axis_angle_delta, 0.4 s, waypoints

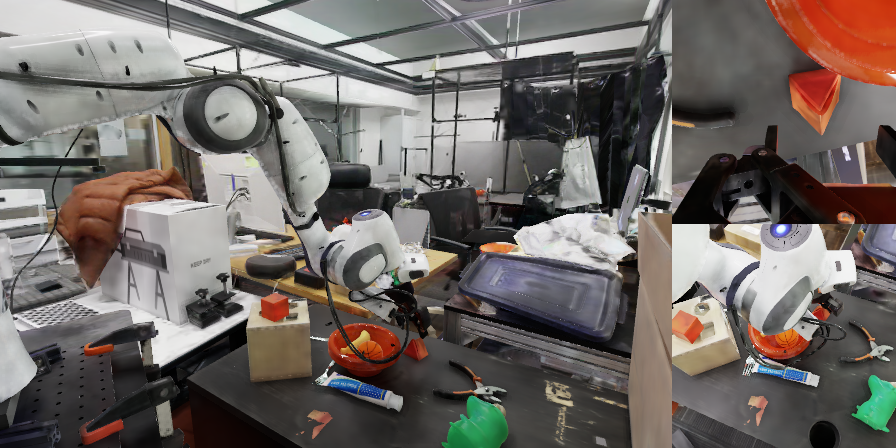R 782 -17 76, 40 -1 -92, 4 100 0, 74. Camera 153 -585 525, 56 80 -21, 82 -58 -2

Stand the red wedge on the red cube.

position: 2.3 0.0 -6.3; rotation: 0.11 -0.08 0.99 0.4; gripper: 7.4
